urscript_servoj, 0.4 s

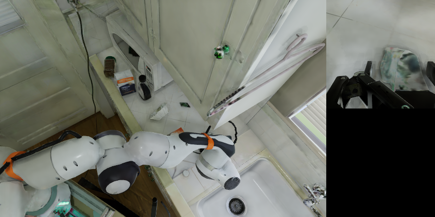R joints -38 81 -23 -53 83 110 54, 614 -468 11, 62 44 -65, 58 -81 1, 77. Camera 182 -440 1084, 39 23 -89, 50 -87 0
servoj([-0.6609, 1.4168, -0.4058, -0.9180, 1.4513, 1.9246, 0.9353])
rq_move(20)

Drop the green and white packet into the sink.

servoj([-0.6541, 1.4143, -0.4019, -0.9241, 1.4511, 1.9339, 0.9364])
rq_move(22)
